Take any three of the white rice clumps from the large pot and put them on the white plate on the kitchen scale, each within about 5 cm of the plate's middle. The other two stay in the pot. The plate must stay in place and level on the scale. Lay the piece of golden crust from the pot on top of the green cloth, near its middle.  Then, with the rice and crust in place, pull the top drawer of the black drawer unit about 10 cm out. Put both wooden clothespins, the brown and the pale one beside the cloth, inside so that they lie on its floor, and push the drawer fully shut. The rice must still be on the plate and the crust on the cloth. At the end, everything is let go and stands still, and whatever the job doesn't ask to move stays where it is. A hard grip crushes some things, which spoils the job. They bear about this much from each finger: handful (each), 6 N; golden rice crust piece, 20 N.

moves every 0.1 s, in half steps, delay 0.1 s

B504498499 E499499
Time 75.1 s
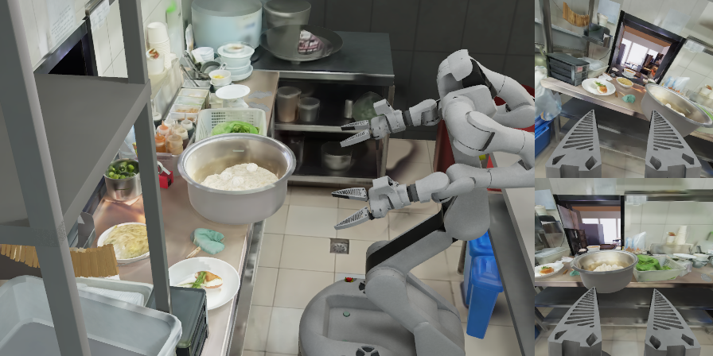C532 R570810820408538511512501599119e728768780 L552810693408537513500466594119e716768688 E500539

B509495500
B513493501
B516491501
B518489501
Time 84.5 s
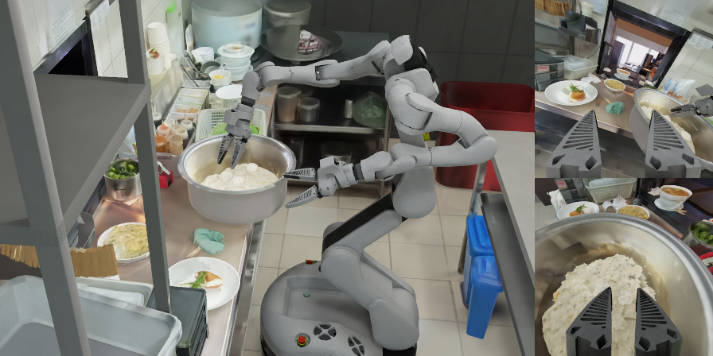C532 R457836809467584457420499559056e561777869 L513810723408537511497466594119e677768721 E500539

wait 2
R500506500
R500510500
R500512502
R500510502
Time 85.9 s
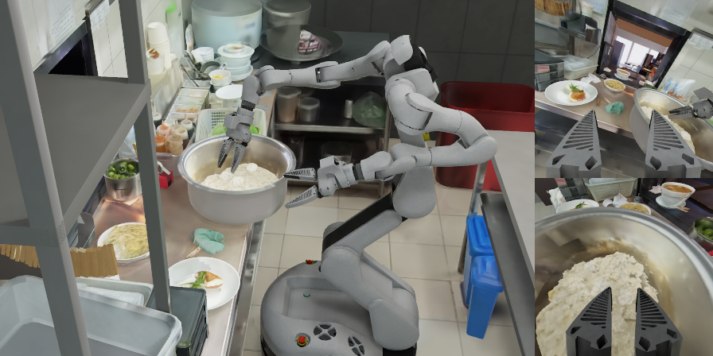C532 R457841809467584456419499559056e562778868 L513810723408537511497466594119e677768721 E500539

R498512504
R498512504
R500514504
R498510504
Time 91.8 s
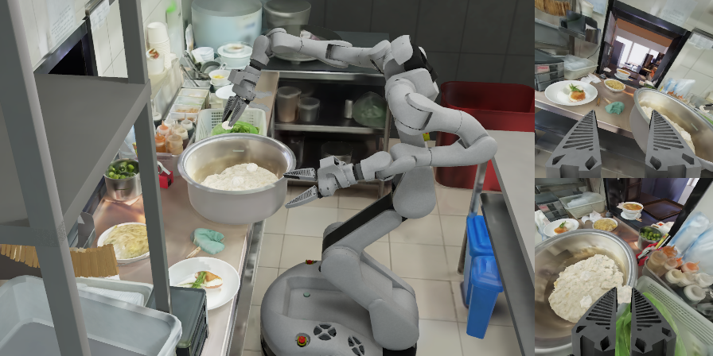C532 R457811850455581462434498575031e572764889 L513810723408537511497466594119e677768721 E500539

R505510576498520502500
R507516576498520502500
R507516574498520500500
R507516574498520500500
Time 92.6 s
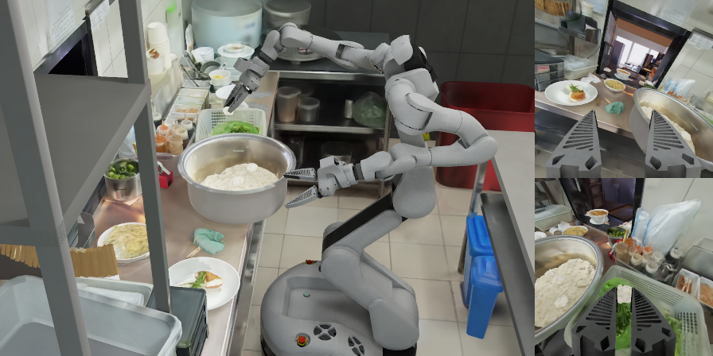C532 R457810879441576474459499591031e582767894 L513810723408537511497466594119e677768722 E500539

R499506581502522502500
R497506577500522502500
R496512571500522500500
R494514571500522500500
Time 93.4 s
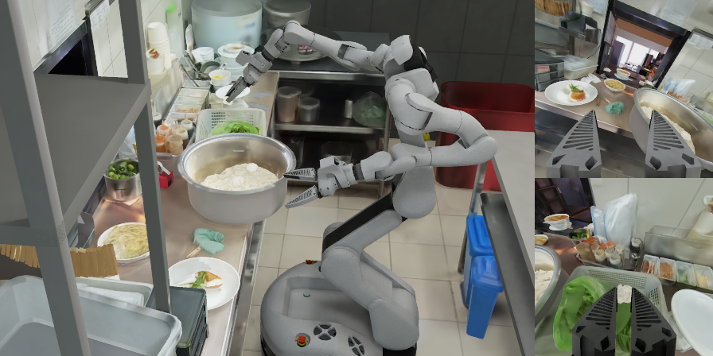C532 R455812908434575493489500599031e584768894 L513810723408537511497466594119e677768722 E500539

R487500578502522502500
R486500572500522502500
R484498572500524504500
R489502574502524502500
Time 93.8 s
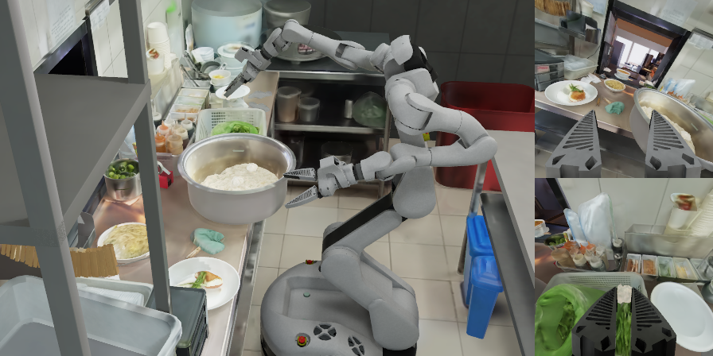C532 R453812923433574504505500600031e581767893 L513810723408537511497466594119e677768721 E500539

R490504572502522502500e481490494
R488500570500522502500e479486496
R487500574502522502500
R484498570500520502500
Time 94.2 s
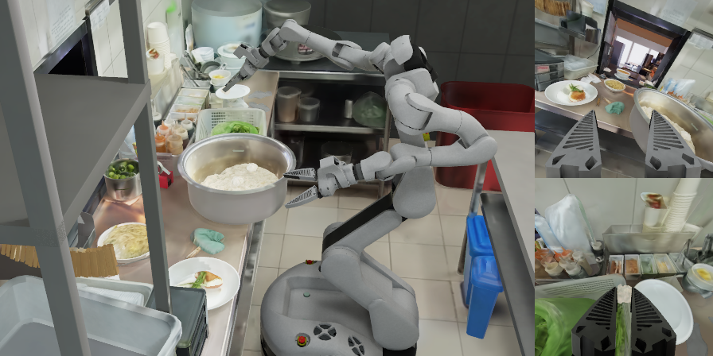C532 R452813938434574515522500598031e577766891 L513810723408537511497466594119e677768721 E500539

R488508568502516502500
R490510570502514502500
R493518561502508502500
R494516553
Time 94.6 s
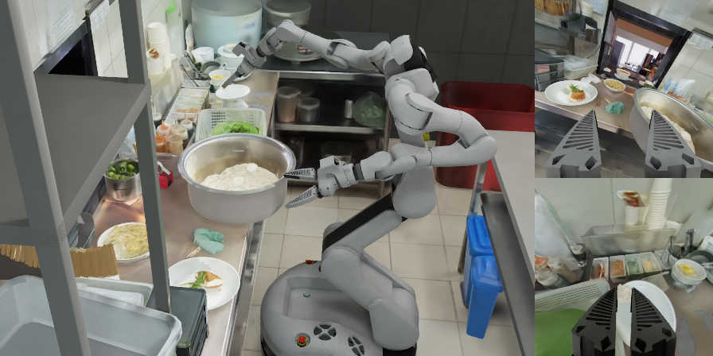C532 R451816952436573522532500595031e571763889 L513810723408537511497466594119e677768722 E500539

R497512541
R498512530
R497518523
R498520518
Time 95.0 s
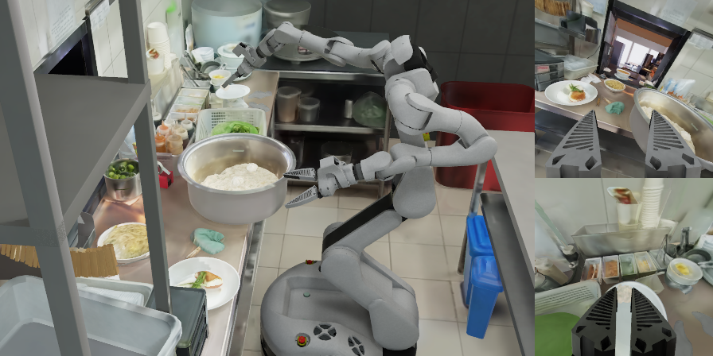C532 R450819959435573523533500594031e568760888 L513810723408537511497466594119e677768722 E500539

R497512512
R499510508
R498512504
R498514504
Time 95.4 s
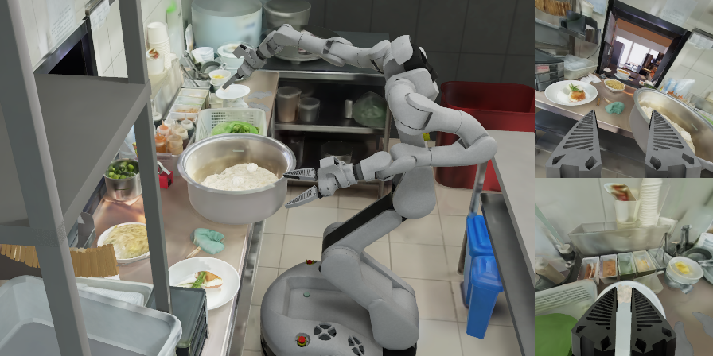C532 R450821961435572523533500594031e567760888 L513810723408537511497466594119e677768722 E500539

R500516504
R500514504
R500512502
R500514502
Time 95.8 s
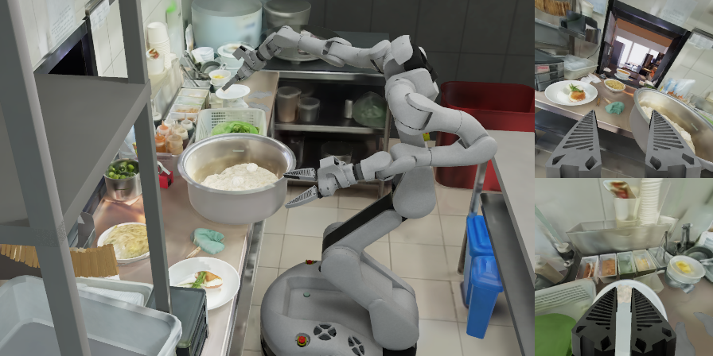C532 R450823961435572523533500594031e567761887 L513810723408537511497466594119e677768722 E500539

R500512502502500500513
R500508502502498500513
R500504502502498498507
R502502504
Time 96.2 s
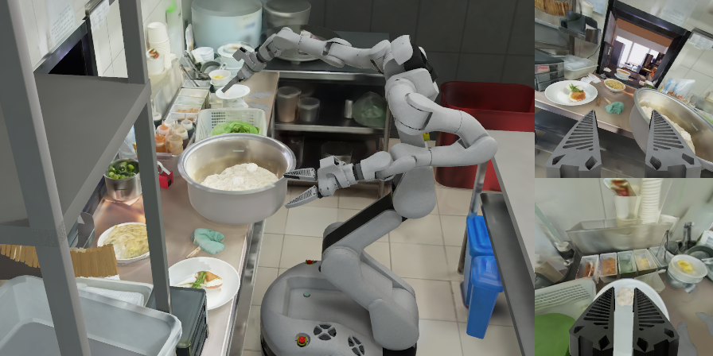C532 R450825961435573523533500594043e567761887 L513810723408537511497466594119e677768722 E500539

hold
hold
R502504504
R502504504
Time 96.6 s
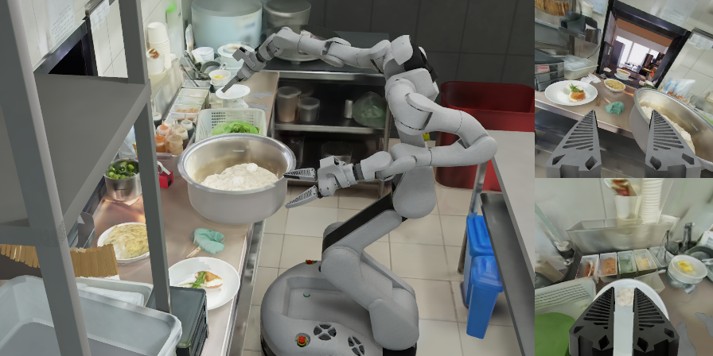C532 R450825961435573523533500595043e566761887 L513810723408537511497466594119e677768722 E500539

hold
hold
hold
R498490498
R500482496
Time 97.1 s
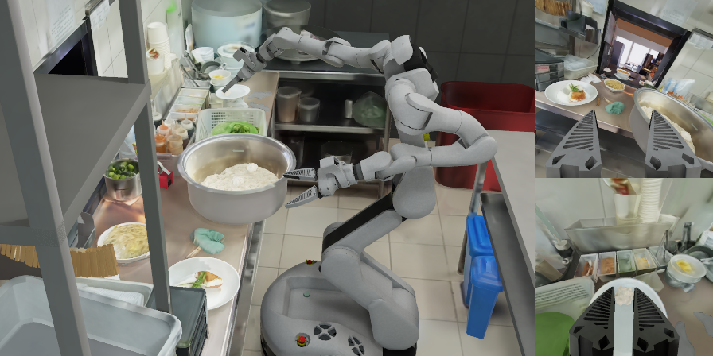C532 R450825961435573523533499595043e566761887 L513810723408537511497466594119e677768722 E500539

R503472488
R506464481
R512466468498498500500
R517470458498496500500
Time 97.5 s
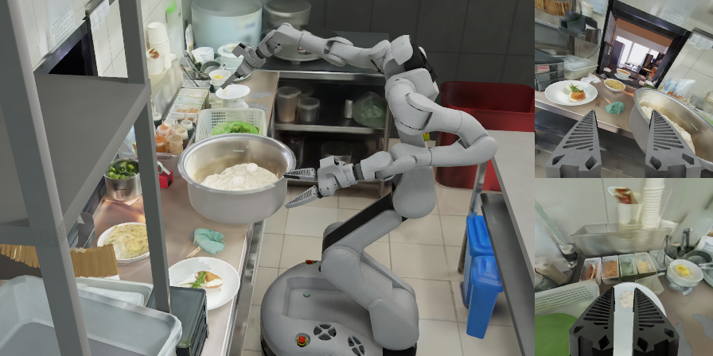C532 R450818958435572523532499595043e569761889 L513810723408537511497466594119e677768722 E500539

R524486447500494498500
R525500437500492496500
R526510430500490496500
R526510430500490498500
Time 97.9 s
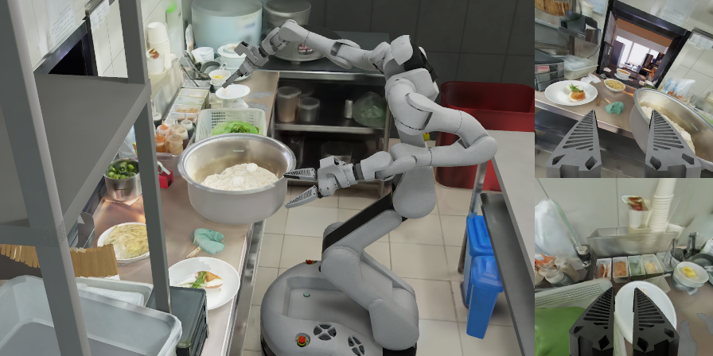C532 R452813947433572519527500596043e576765892 L513810723408537511497466594119e677768721 E500539

R526512430502490496500
R526514428502490496500
R524508427500490498500
R526512427498490498500e537512510
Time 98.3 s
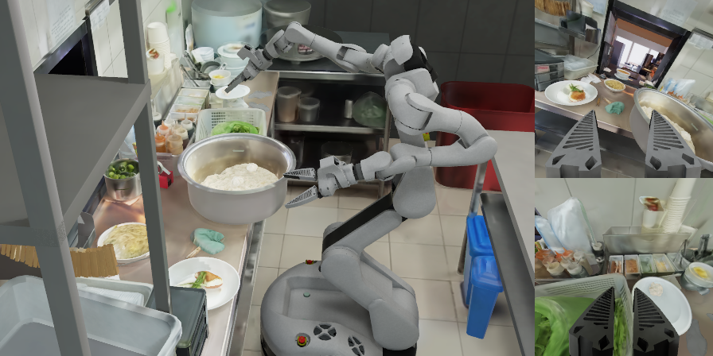C532 R455812933432572515521499598043e583770893 L513810722408537511497466594119e677768721 E500539

R526510427498490496500e538506512
R523502439502492498500
R520500433502492500500
R522506427500490498500
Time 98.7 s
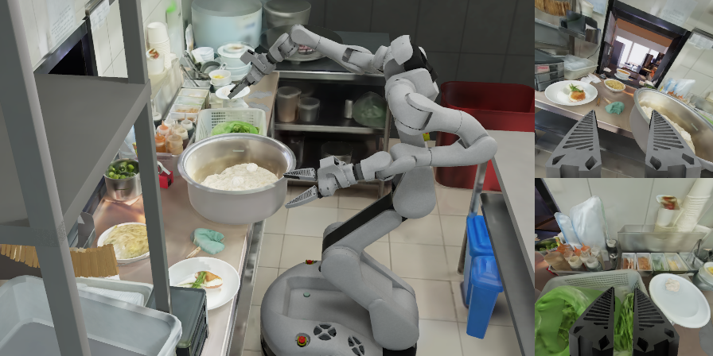C532 R459812917431572510514499599043e590772894 L513810722408537511497466594119e677768722 E500539

R523508425500490498500e532496512
R522504429500490498500e534488518
R521502441502490498500
R520502433502490498500
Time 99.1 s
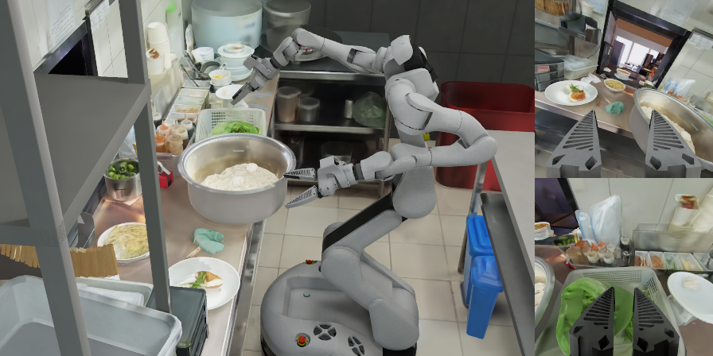C532 R463813902431573505506500600043e594773895 L513810722408537511497466594119e677768722 E500539

R520502429502490496500
R520504427501488494500e508480513
R518502427501488492500e502468520
R513492442503490492500
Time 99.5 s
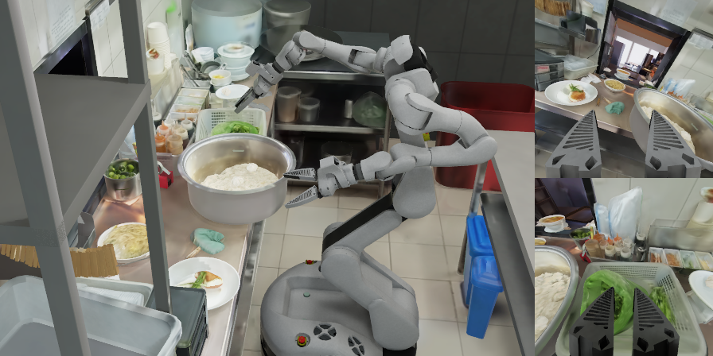C532 R467815888434575500499500600043e595773895 L513810722408537511497466594119e677768721 E500539

R511488438503488492500
R514492430503486492500e472476503
R514494428503486492500e472472505
R507486439505488491500
